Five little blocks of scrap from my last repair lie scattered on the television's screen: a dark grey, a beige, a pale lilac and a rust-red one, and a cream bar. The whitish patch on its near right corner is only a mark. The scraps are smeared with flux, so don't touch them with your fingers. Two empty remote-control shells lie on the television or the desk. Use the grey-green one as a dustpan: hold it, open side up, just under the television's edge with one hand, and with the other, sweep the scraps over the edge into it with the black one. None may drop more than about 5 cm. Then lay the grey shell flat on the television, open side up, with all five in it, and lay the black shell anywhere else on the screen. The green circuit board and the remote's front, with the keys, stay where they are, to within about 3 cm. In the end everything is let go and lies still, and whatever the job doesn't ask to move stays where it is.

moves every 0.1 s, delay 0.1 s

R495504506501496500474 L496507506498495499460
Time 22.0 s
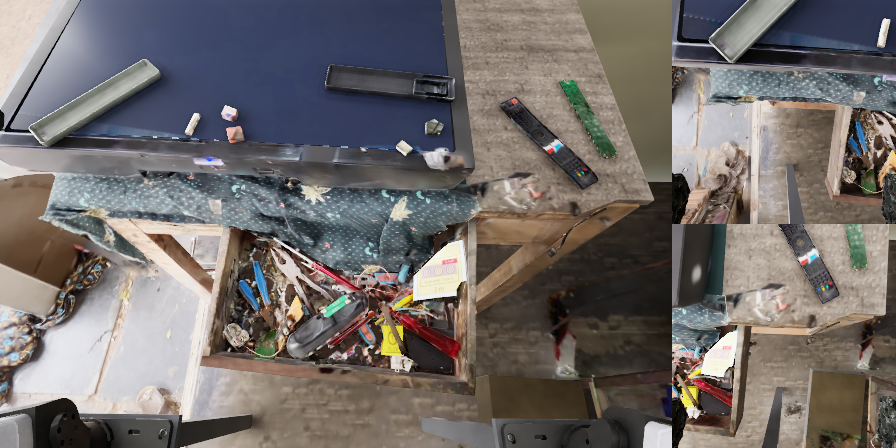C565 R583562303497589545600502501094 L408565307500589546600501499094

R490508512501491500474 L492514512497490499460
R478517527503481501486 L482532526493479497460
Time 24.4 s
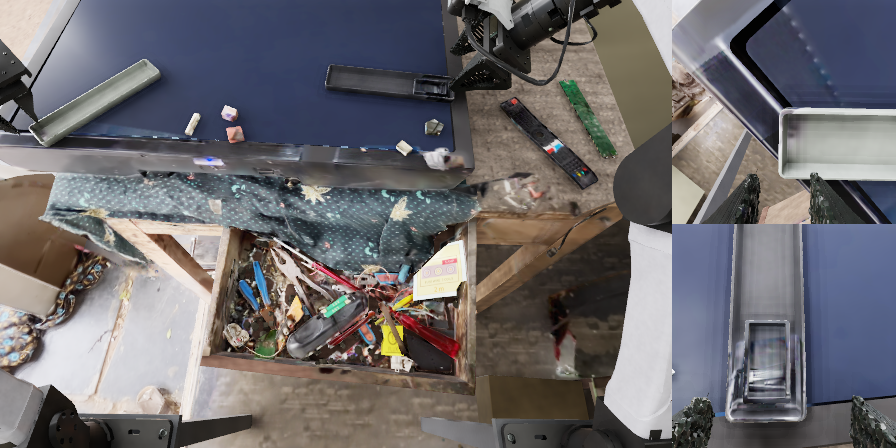C565 R541598360441579515516493598068 L389600335487599510570502571027

R498501499
hold
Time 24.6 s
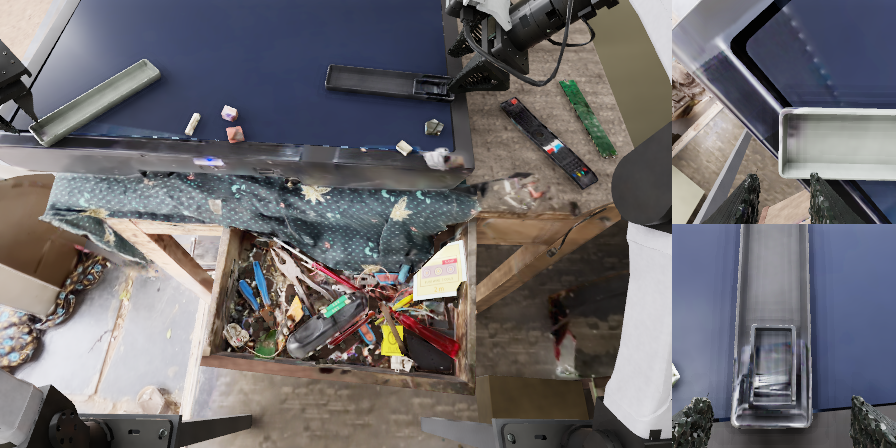C565 R540598359440579514515494599068 L389600335487599510570502571027

hold
hold
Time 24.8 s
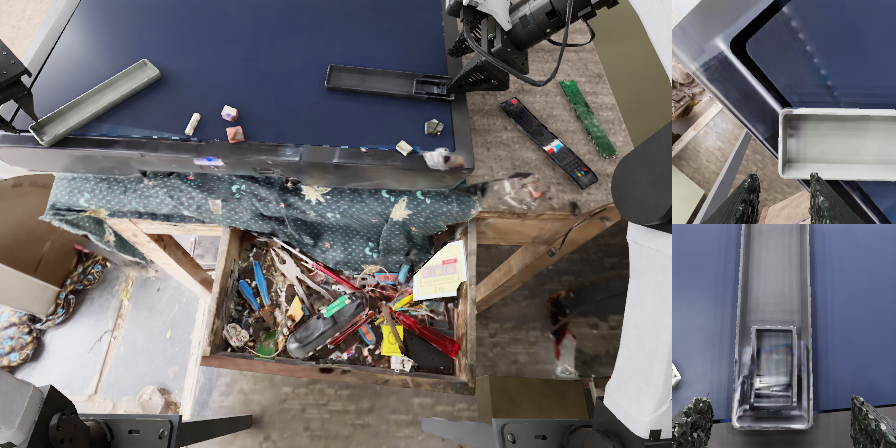C565 R540598359440579514515494599068 L389600335487599510570502571027

hold
hold
hold
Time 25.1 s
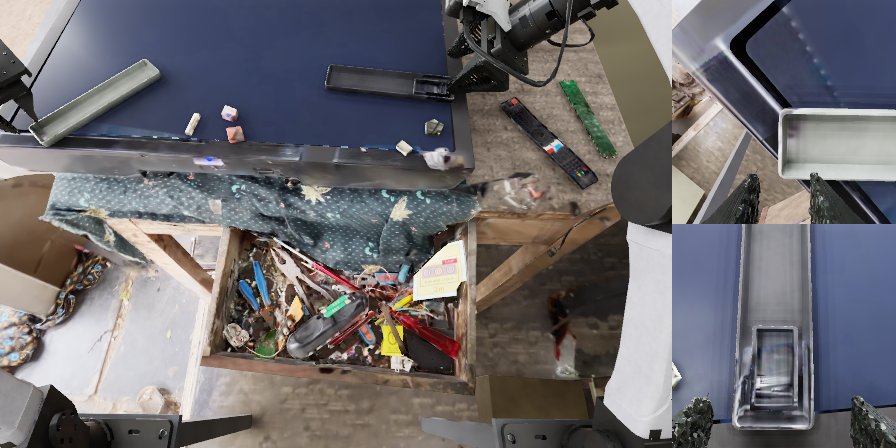C565 R540598359440579513515495599068 L389600335487599510570502571027

hold
hold
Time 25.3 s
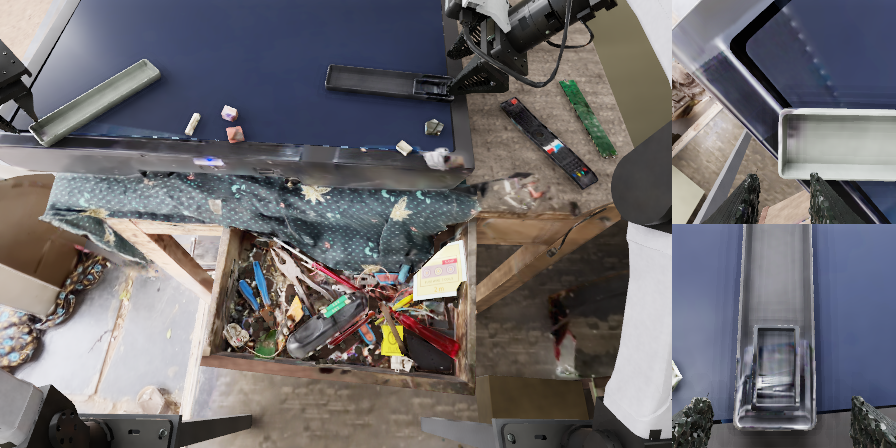C565 R540598359440579513515495599068 L389600335487599510570502571027

hold
R500500501 L499503501
R499501501500500500500 L499505501
R497504501499500500500 L497511502
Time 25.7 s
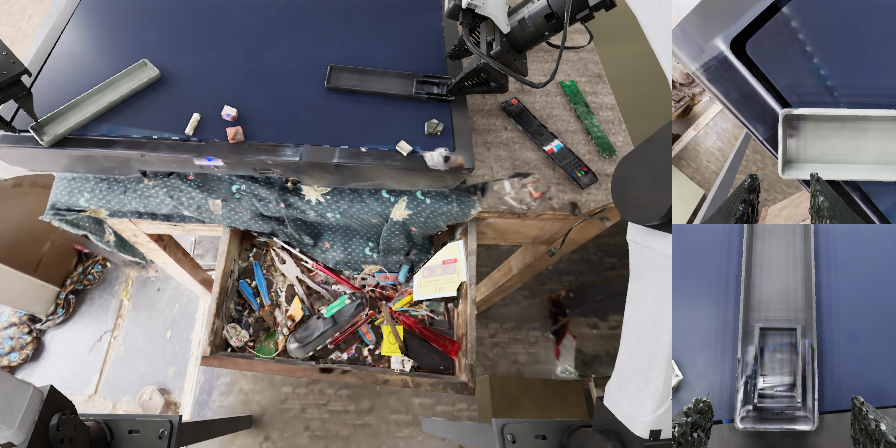C565 R540599358440579512515496599068 L389600335487599510570502571027

R495506501499499500500 L496517503
R495510502498499500500 L495522502
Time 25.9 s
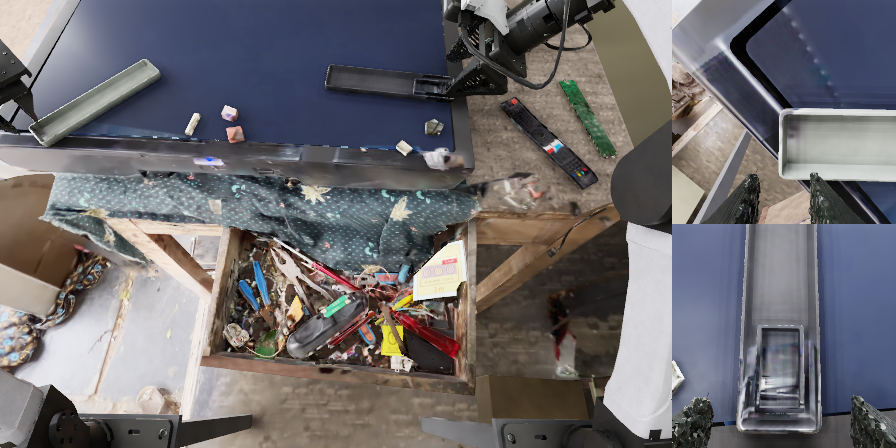C565 R539599358440579512515496599068 L389600335487599510570502571027

R496514502497499500500 L496526502
R498514503497500500500 L497523504
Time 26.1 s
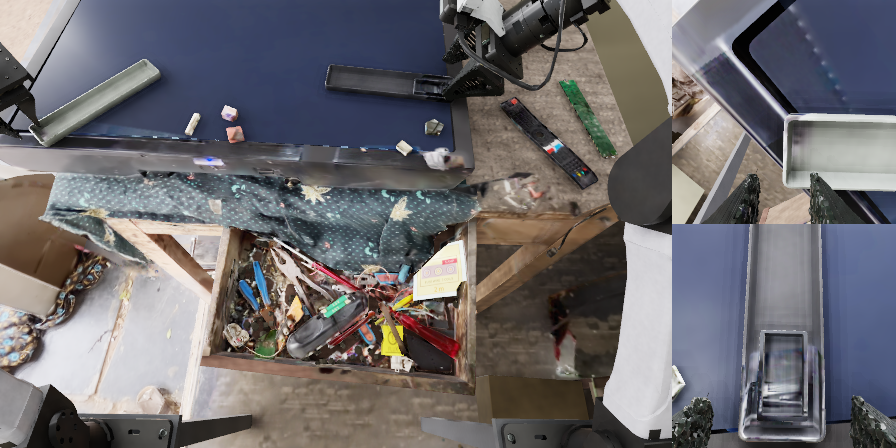C565 R538600358440579510514497599068 L388602335487599509569503572027

R499510502 L498519505
R500504502 L499514505
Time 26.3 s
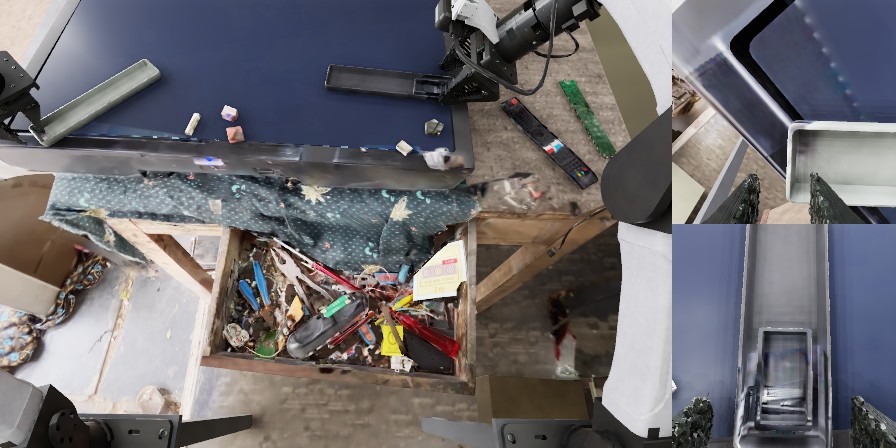C565 R538603358440580509514499599068 L388605335487599508569503572027

R500503502 L499512503
R500501503 L499510502
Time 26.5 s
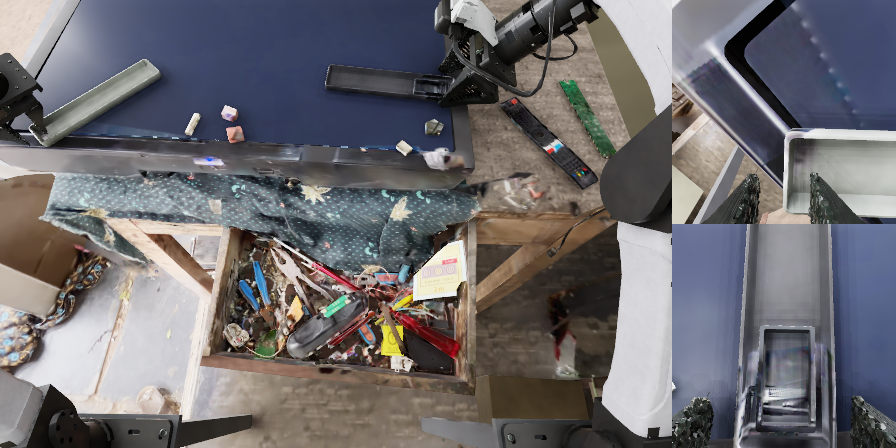C565 R538604358440580508514501599068 L388606335487599509569502572027

R500500503 L500509501
R500499503 L500508501
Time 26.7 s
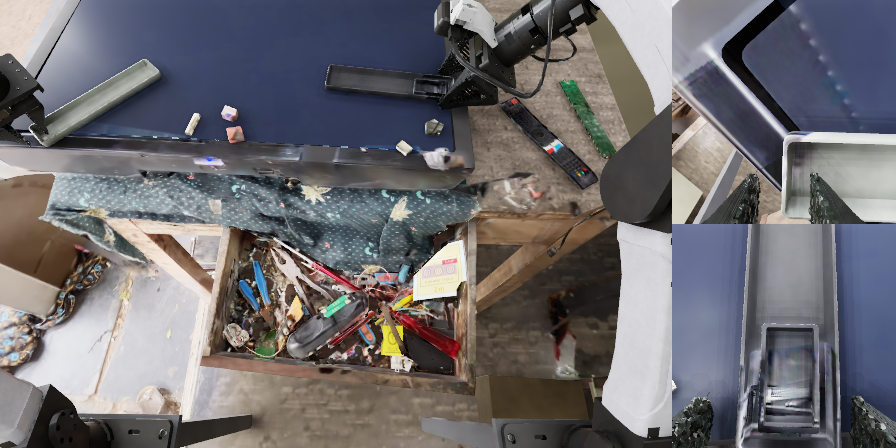C565 R538605358440580507514501599068 L388606336487599510569502572027

R500499503 L500508501
R500498503 L500505501
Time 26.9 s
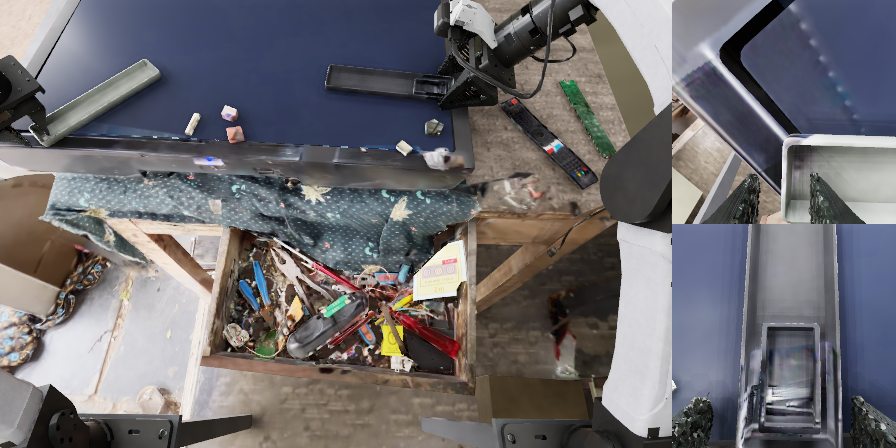C565 R538605357440580507514502599068 L388607336487599509569502572027

R500497503 L499502501
R500497502
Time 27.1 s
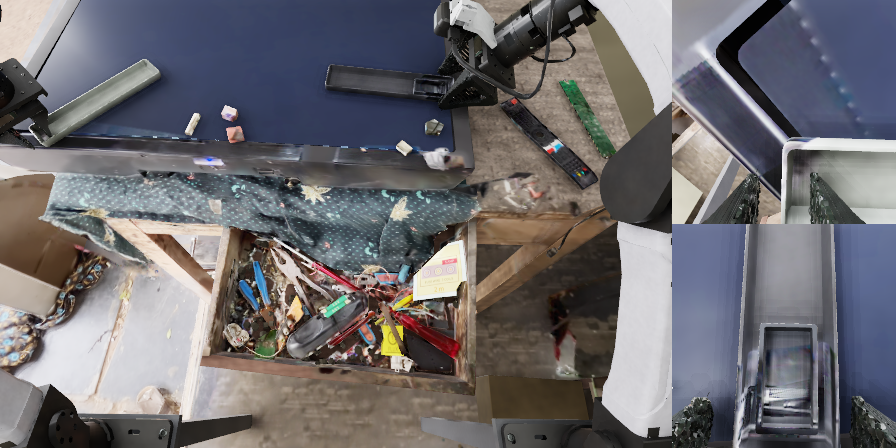C565 R538605358440580507514501599068 L388608336487599509569502572027

R500497501
R500497501
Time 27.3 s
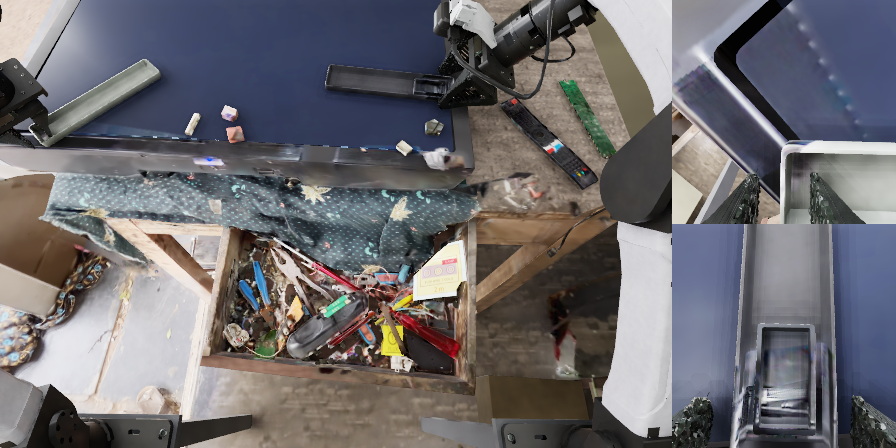C565 R538605358440580508514501599068 L388608336487599510570502572027

R500498501
R500497501
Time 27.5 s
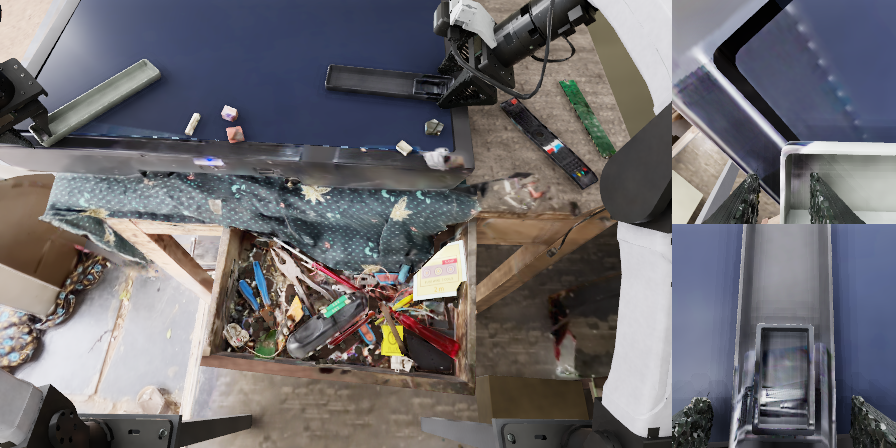C565 R538605358440580508514500599068 L388608336487599510570502571027

R500498500
R500497500
R500498500
R500498500
R500498500
R500498500
R500498500
R500498500
R500498500
R500498500
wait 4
R500498500500500501460 L500500499500500500474
R500498500500500500460 L500500499500500500474
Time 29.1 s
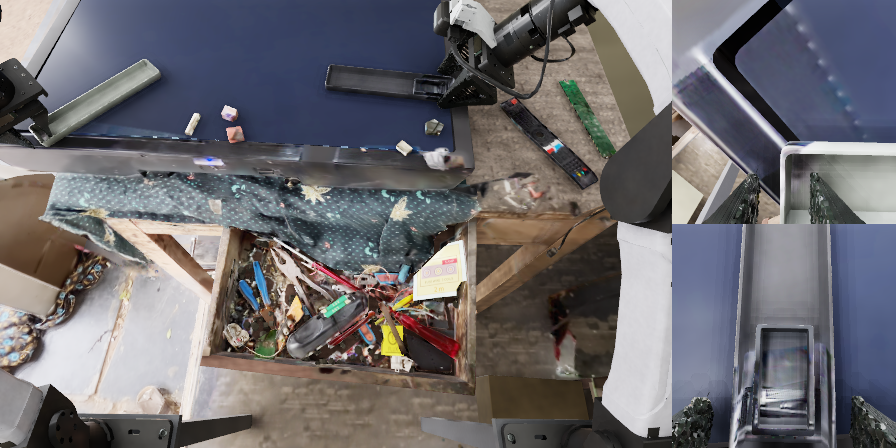C565 R538605358440580508514501599059 L388608336487599511570502571019

R500498500500500500460 L500500498499500500490
R500498500500500500460 L500500497
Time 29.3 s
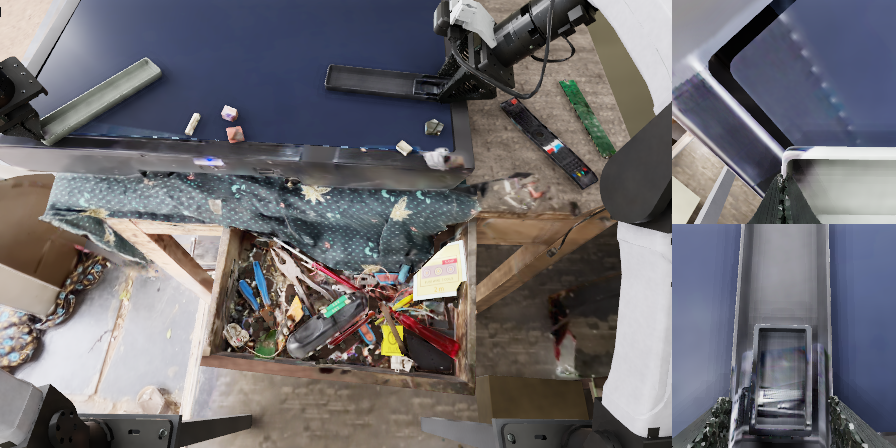C565 R538605358440580508514501599047 L388608337487598512570501571001

R500499501500500500460 L500500497
R500499501500500500460 L500500498
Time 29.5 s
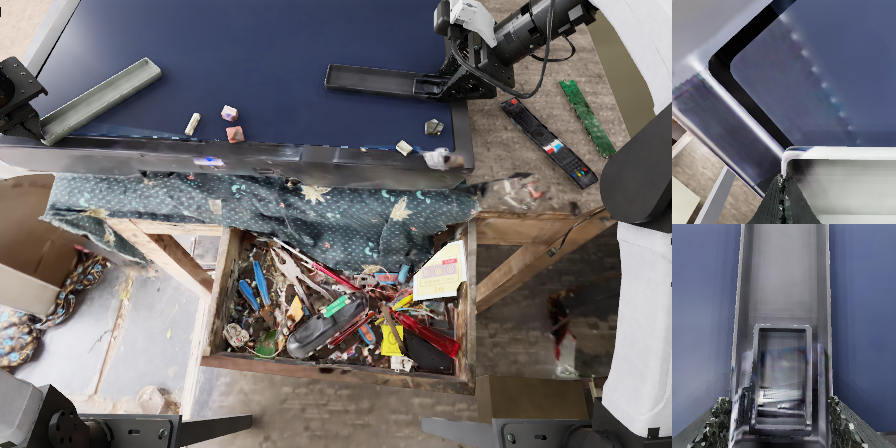C565 R538604358440579508514500599047 L388608337487598512570501571001

R500499500 L500500498
R500501499500499500490 L500500498
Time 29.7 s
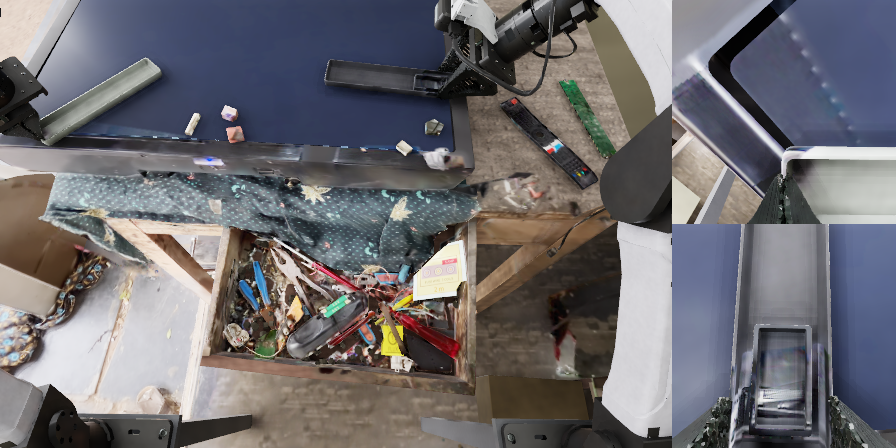C565 R538603359440579510514498599047 L388608337487598512570501571001

R500499497502499499490 L500495497
R501497497503498499490 L500491496
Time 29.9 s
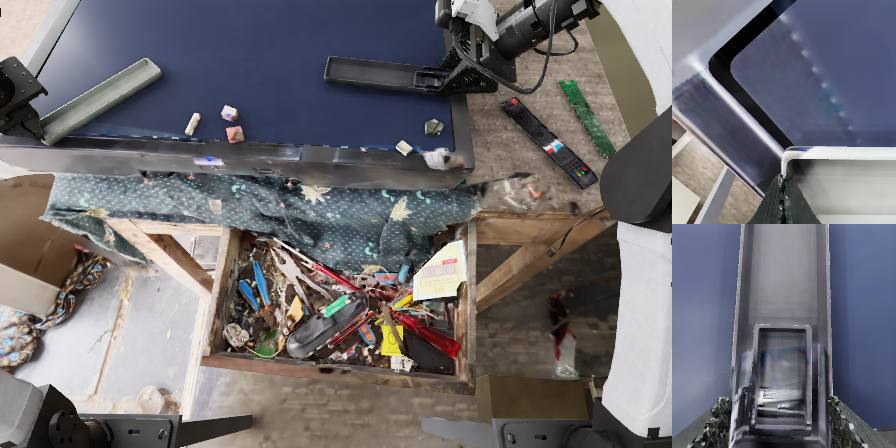C565 R538603359440579510514497599047 L388608337487598512570501571001

R503493496506498498490 L501480493
R505484499511497498490 L501469490
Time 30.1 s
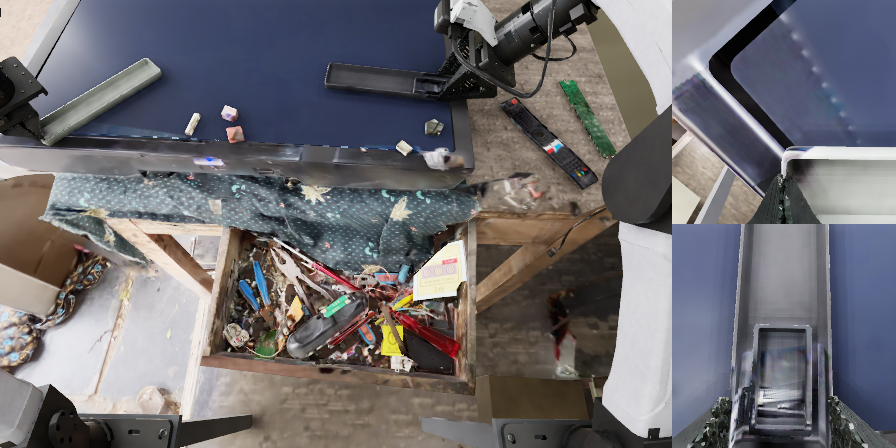C565 R538604358440579509514500599047 L388608337487598512570501571001

R510481498514496498490 L508464486500507500500
R515481500516496497490 L514461485502513501500
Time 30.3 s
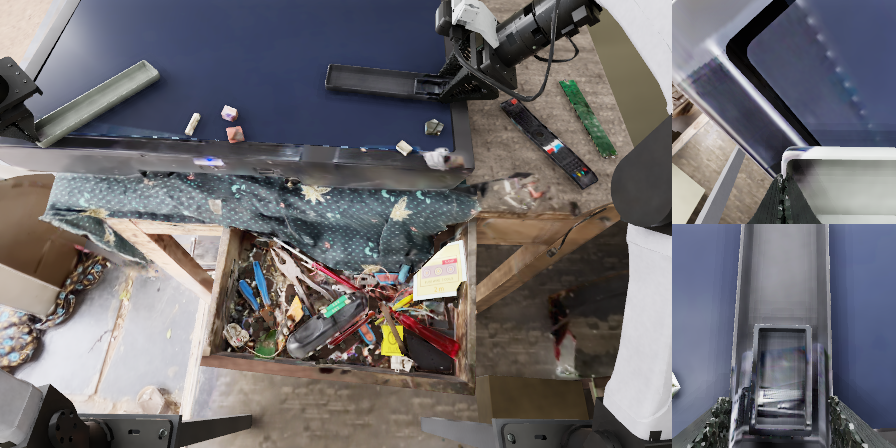C565 R538603357440579510513497599047 L388606334488599508570503571001

R518486499516496497490 L527467479503524500500
R523490500515497497490 L539470474505532500500
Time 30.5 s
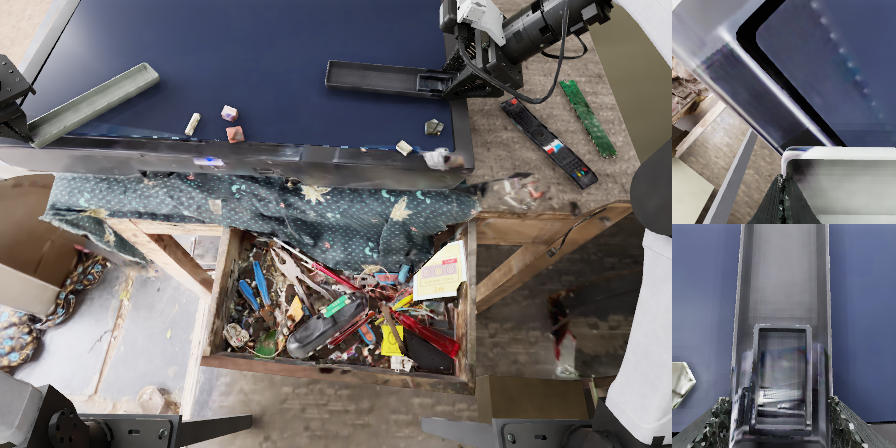C565 R539600356440579513511492599047 L388603332488599507574504567001

R525492501515497496490 L549477470505539499500
R523491502515497496490 L554482473505543497500
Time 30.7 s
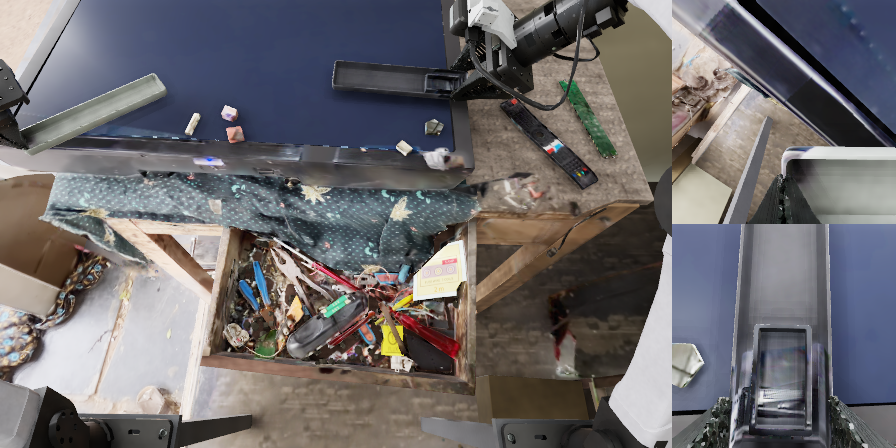C565 R542599354440578516510487599047 L392600326488599508583506556001

R518491502514497497490 L556486481506541497500
R514492502512497497490 L559490486507539496500
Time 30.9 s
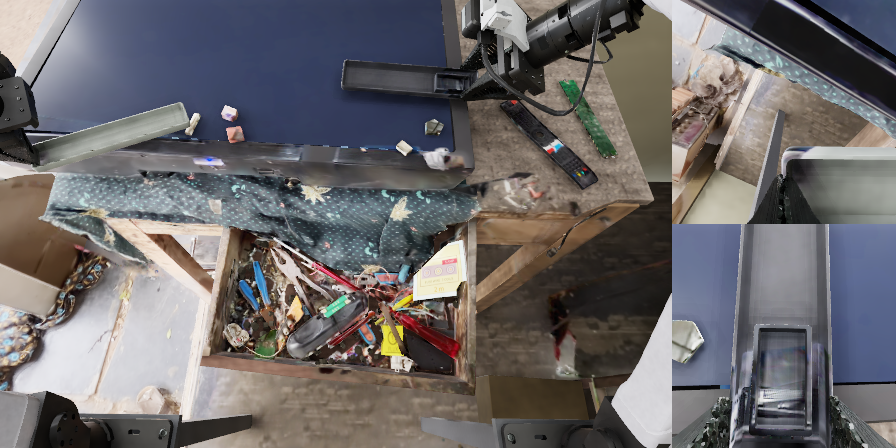C565 R544599354440578519509483598047 L398599320489599508590506543001

R510494503509498497490 L569496493508531496500
R507496503507498498490 L577500500508524495500
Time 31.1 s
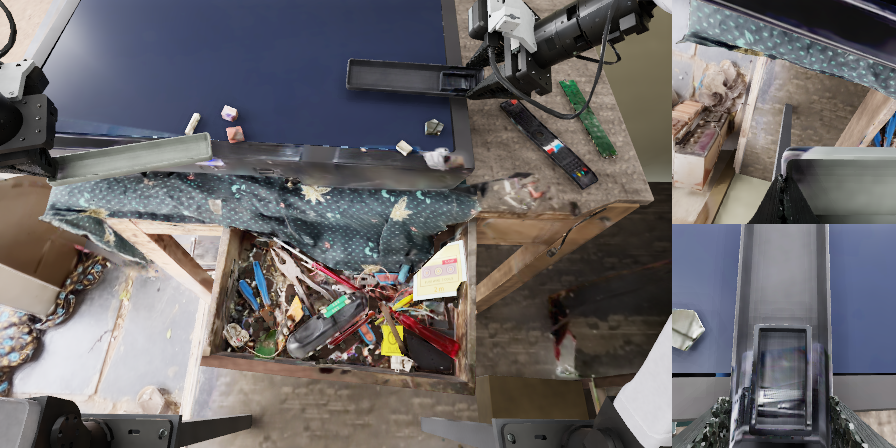C565 R546597354441577522508478597047 L408600315492599508598506520001

R506498502505499498490 L583503508509515495500
R506498501504499498490 L586506512509509494500
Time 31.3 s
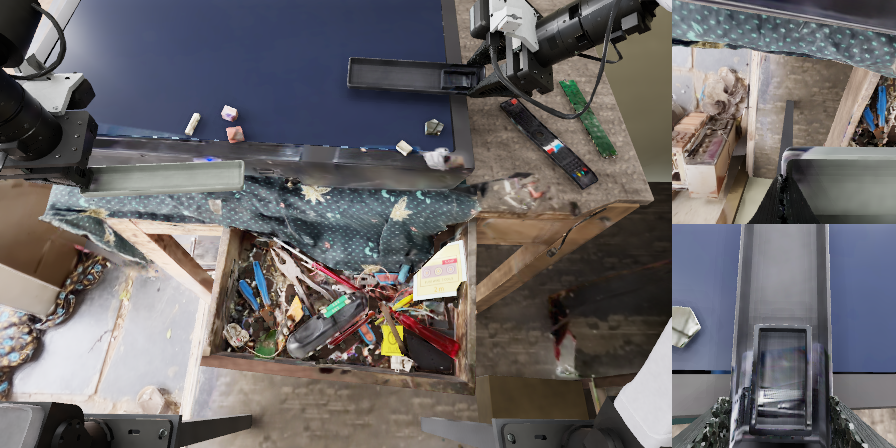C565 R546597354441577523507477597047 L419601313494599509600506505001

R506498500504499498490 L586508512509503494500
R506497501504500498490 L586511512507500494500
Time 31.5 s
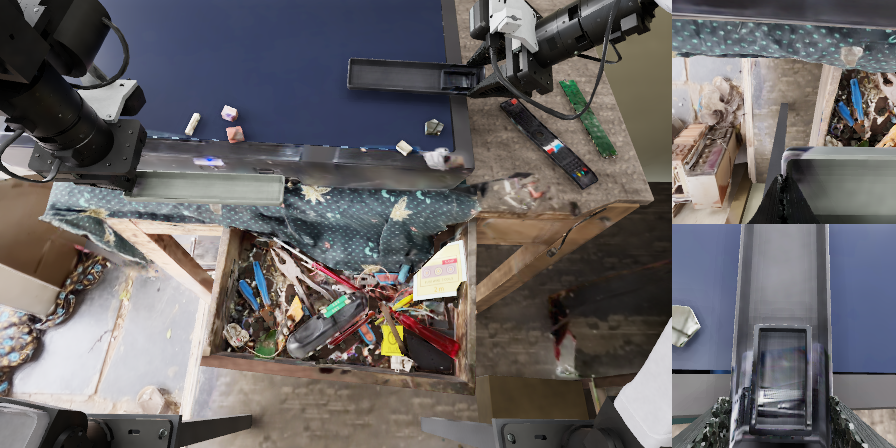C565 R547597354441577523507476597047 L432603313495599511600505497001

R505497501503500498490 L586515512505498495500
R503497501 L585516513505498496500
